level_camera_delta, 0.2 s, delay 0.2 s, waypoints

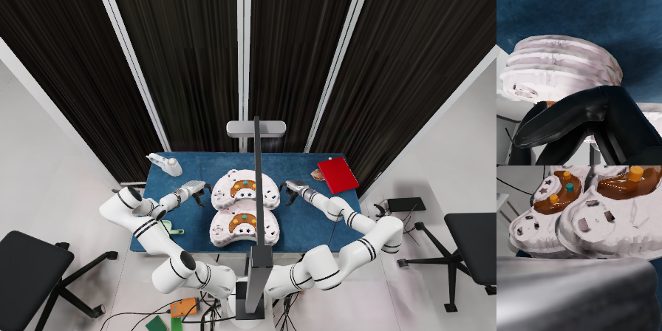R 196 1126 582, -65 72 -25, -30 6 95, 75, tips -19 81 133, -29 142 144, -35 81 101, -52 80 94, -58 82 63. L -179 1125 569, 61 75 -25, 31 6 95, 72, tips 12 79 137, 23 137 149, 29 81 93, 42 77 76, 60 72 74. Camera 1278, 2 83 56, 100 -2 0

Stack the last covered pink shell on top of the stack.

R480490435500496505504t500502499i500500500l500500500 L514492444502495498508t500500500i500500500m500500500
